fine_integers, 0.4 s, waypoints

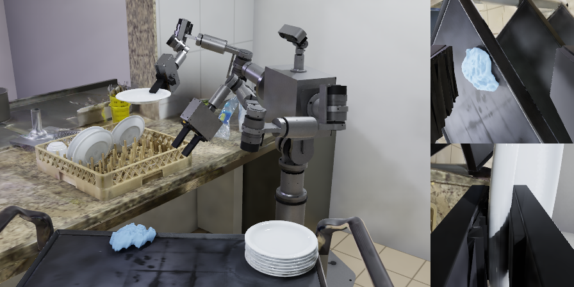R 527 -66 384, 62 67 -39, 27 28 92, 7. L 507 228 256, 68 17 -71, -65 -29 -70, 50. Camera 928 1741 844, -32 -88 -34, -94 34 0
52701,-6552,38399,8621,21712,14351,731,50710,22786,25563,-20338,14031,-6741,4954

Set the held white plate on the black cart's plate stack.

52690,-6551,38388,8626,21717,14350,0,48955,11489,34208,-15638,17776,-10297,4948
